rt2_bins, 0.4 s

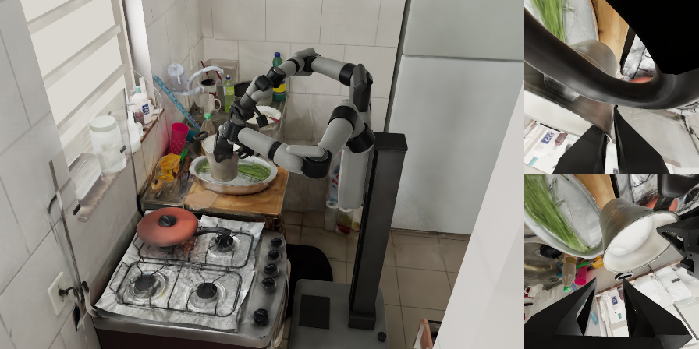R 453 47 370, 53 7 -85, 36 89 29, 41. L 485 182 293, 34 -22 -91, -13 95 -28, 8. Camera 124 1577 1203, 12 -82 -56, -99 -14 0

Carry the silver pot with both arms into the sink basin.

0 133 130 108 125 129 131 137 128 128 128 128 128 128 255
